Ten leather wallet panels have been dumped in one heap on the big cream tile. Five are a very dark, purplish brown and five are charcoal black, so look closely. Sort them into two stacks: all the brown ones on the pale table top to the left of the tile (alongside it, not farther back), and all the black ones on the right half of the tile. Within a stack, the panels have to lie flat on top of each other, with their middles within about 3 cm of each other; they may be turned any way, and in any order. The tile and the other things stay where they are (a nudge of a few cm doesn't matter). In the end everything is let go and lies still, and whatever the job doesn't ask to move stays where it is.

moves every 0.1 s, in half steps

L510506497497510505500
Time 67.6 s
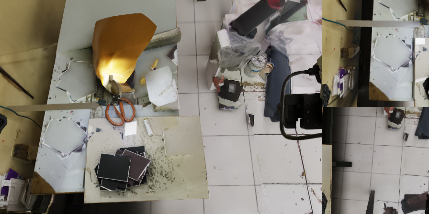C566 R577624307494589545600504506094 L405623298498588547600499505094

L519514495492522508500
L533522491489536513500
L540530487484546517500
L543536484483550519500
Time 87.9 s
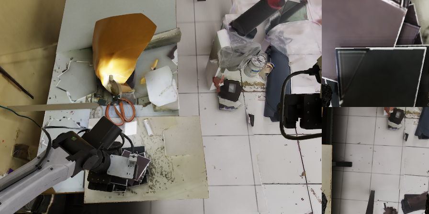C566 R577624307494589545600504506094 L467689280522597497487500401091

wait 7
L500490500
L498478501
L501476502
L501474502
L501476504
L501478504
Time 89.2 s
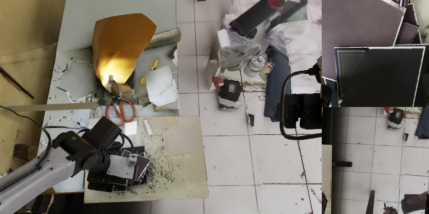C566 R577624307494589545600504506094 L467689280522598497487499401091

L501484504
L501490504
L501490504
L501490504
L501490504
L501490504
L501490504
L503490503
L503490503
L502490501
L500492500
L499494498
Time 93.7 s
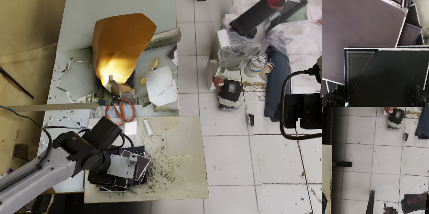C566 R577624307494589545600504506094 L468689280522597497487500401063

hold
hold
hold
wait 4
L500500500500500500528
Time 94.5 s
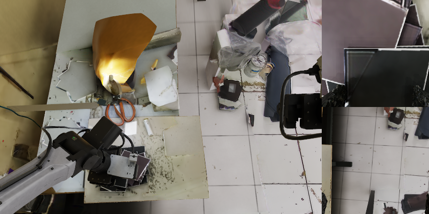C566 R577624307494589545600504506094 L468689280522597497487500401070

L500500500500500500528
L500500500500500500514
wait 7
L500488500
L498478501
L498476501
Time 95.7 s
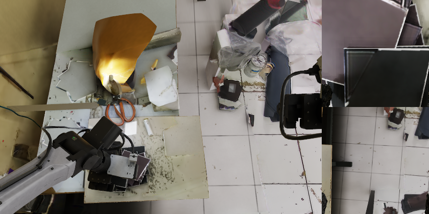C566 R577624307494589545600504506094 L467689280522597497487500401091

L498474501
L501476502
L501478504
L503484503
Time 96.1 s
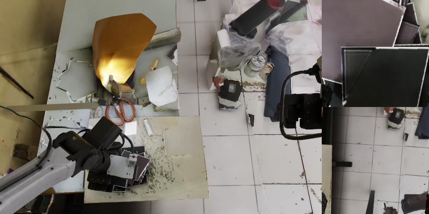C566 R577624307494589545600504506094 L467689280522598496487499401091

L503488503
L501488504
L501488504
L503488503
L503488503
L503488503
L501488504
L501488504
L503490503
L503490503
L501492502
L500494500
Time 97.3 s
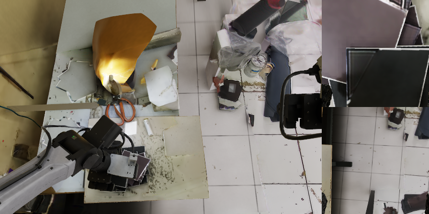C566 R577624307494589545600504506094 L468688281522597497487500401091

L498496499
hold
hold
hold
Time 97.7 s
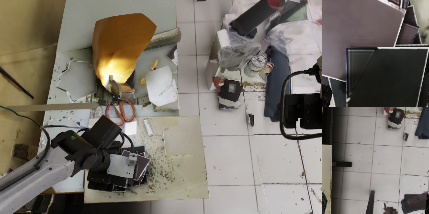C566 R577624307494589545600504506094 L467687280522597497487500401091

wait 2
L500504500
L502508499
L502512499
L502514499
L500514500
L500514500
L500514500
L500514500
L500514500
L500514500
L499514498
L499512498
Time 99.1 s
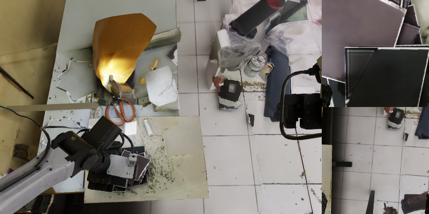C566 R577624307494589545600504506094 L467688280522597497487500401091

L499508498
L499506498
L499506498
L498506499
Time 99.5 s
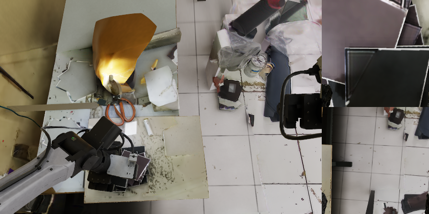C566 R577624307494589545600504506094 L468689280522597497487500401091

L498504499
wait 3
L500482500
L500462500
L499424502501500504500
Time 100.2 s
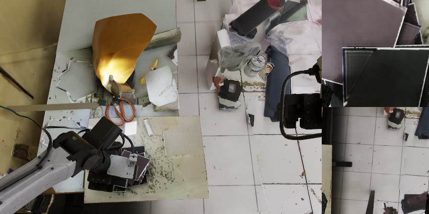C566 R577624307494589545600504506094 L467688280522598496487499401091

L497384505504500505500
L495358505505500505500
L486352496504500507500
L479378483498500509500
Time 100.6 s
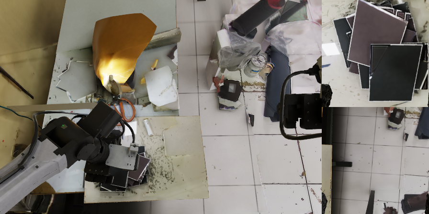C566 R577624307494589545600504506094 L469670285521598501487504401091

L475406478496500509500
L476442474494500508500
L479460477495500505500
L484468482
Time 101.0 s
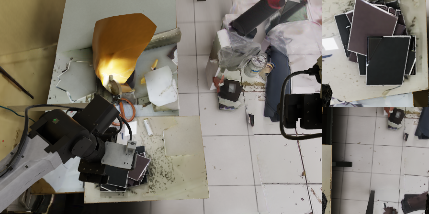C566 R577624307494589545600504506094 L467665283518598498487500401091

L490470488
L493470491
L495468495
L496472495
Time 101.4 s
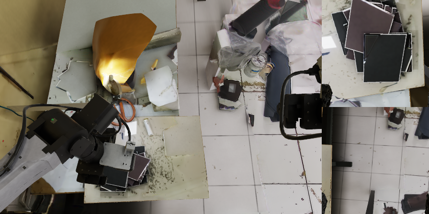C566 R577624307494589545600504506094 L467663282518598497487500401091

L497480497
L497490497
hold
hold
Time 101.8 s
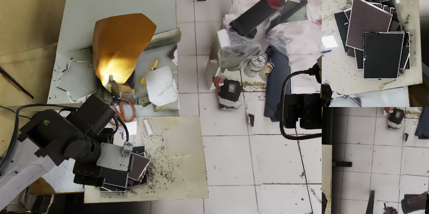C566 R577624307494589545600504506094 L466661281518598498487500401091

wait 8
L503520495
L503538487502502499500
L501568483504504499500
L501588481508504498500
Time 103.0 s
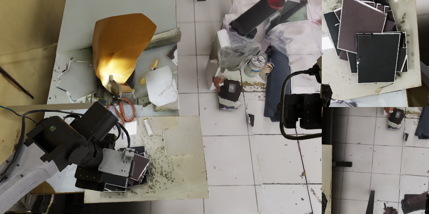C566 R577624307494589545600504506094 L466667278516599497485499401091

L504578493511502495500
L510570506512502492500
L514562515514500490500
L512560513512500490500
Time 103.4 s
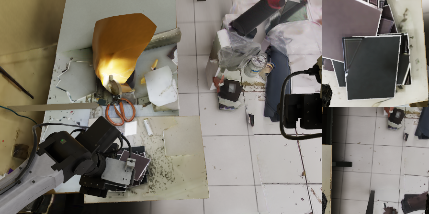C566 R577624307494589545600504506094 L466678277517598499483502401091

L509548510509500493500
L509542510507500494500
L507538510505500496500
L504542505
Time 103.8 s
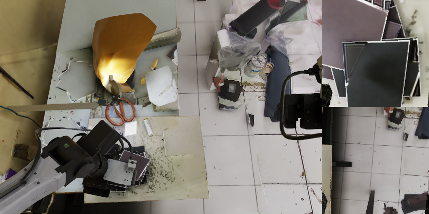C566 R577624307494589545600504506094 L467681278520598502483505402091

L501542502
L498544499
L497544497
L497542497
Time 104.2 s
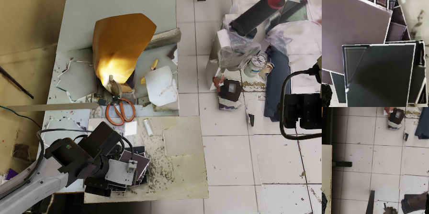C566 R577624307494589545600504506094 L467684278520598503483506402091

L497540497
L497538497
L495534495
L494532493
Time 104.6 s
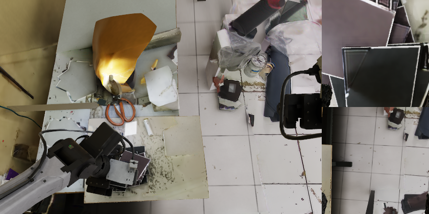C566 R577624307494589545600504506094 L468686279521598503483507402091

L494530493
L493528491
L492528492
L492528492
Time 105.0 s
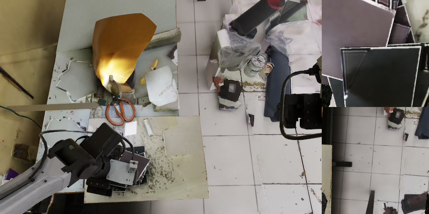C566 R577624307494589545600504506094 L467687278520598503483506402091

L494522493
L498512499
L501504502
hold
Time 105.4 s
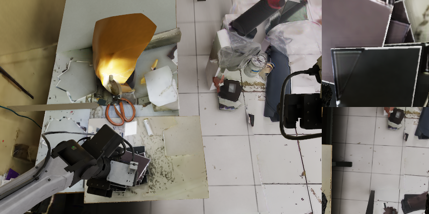C566 R577624307494589545600504506094 L467689278520598502483505402091

hold
hold
hold
hold
L498500499500500500472
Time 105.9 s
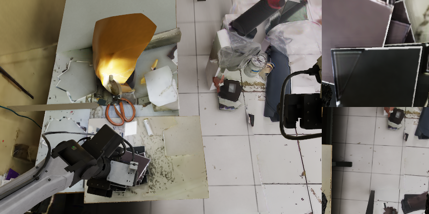C566 R577624307494589545600504506094 L467689278520598502483505402084

L499500498500500500472
L499500498500500500486
hold
hold
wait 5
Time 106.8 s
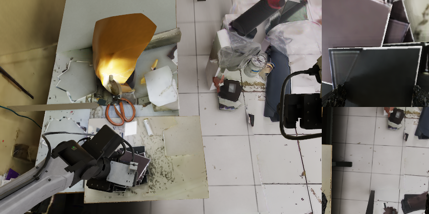C566 R577624307494589545600504506094 L467689278519598502483505402063

L500498500502500499527
L500498500502500499527
L500498500502500499514
L502496501
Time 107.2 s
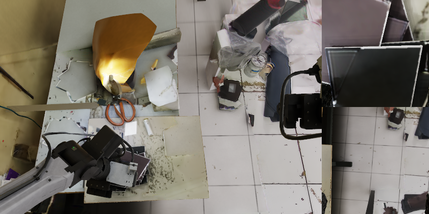C566 R577624307494589545600504506094 L466690278519598502483505402090

L503496503
L502496501
L502496501
L502496501
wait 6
L500488500
L500478500
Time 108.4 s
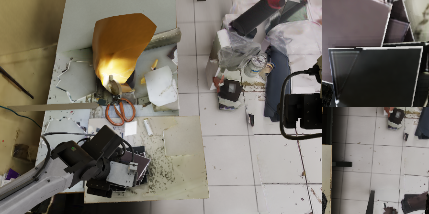C566 R577624307494589545600504506094 L467689278520598503483506402090

L500476500
L500476500
L500484500
L500490500
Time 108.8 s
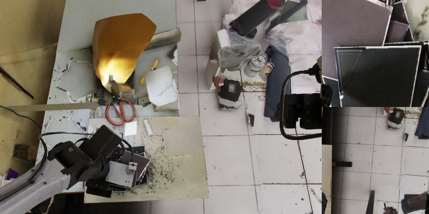C566 R577624307494589545600504506094 L467688278521598504483508402090

L500496500
L500502500
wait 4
L500506500
L500508500
L500512500
L500514500
L500514500
L499514498
L499514498
L499514498
L499512498
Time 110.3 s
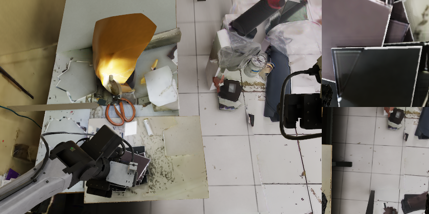C566 R577624307494589545600504506094 L467689278520598503483506402090

L500508500
L498504499
L498504499
L497504497
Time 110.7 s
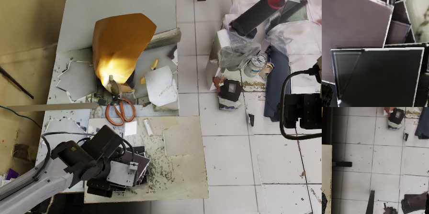C566 R577624307494589545600504506094 L467689278520598503483506402090

L498502499
hold
hold
hold
L500500500498500501473
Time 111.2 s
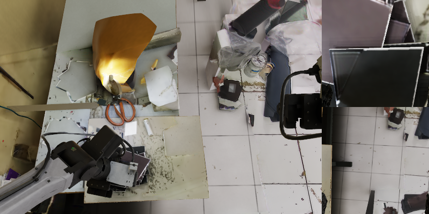C566 R577624307494589545600504506094 L467689278520598503483506402083

L500500500498500501473
L500500500498500501486
hold
hold
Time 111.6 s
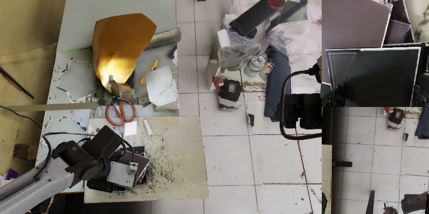C566 R577624307494589545600504506094 L467690278519598502483506402064

hold
L502496501
L502498501
L502496501
L502496501
L502496501
L502498501
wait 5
L500498500499500498527
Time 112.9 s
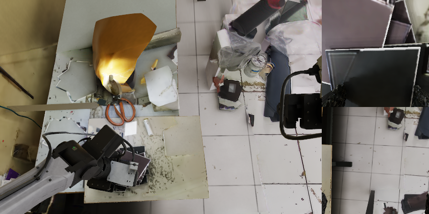C566 R577624307494589545600504506094 L467690278519598502483506402070

L500498500499500498527
L501498498499500498514
hold
hold
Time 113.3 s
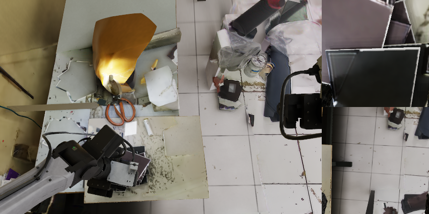C566 R577624307494589545600504506094 L467690278520598502483506402090

hold
hold
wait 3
L498488501
L498478499
